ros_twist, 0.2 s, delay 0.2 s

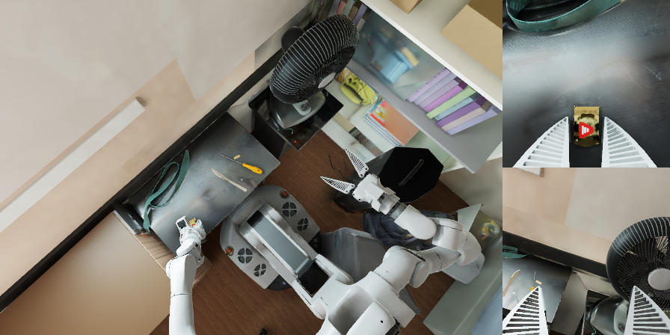R 357 -333 346, 94 0 -33, 10 -95 30, 119. L 608 232 18, 34 -9 -94, -25 -97 0, 44. Camera 415 35 1300, 15 -15 -98, -70 -71 0

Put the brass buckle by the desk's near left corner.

right_twist: {linear: {x: 0.000, y: 0.000, z: 0.000}, angular: {x: 0.00, y: 0.00, z: 0.00}}
right_gripper: {position: 0.119}
left_twist: {linear: {x: -0.001, y: 0.000, z: 0.000}, angular: {x: 0.00, y: 0.00, z: 0.00}}
left_gripper: {position: 0.036}
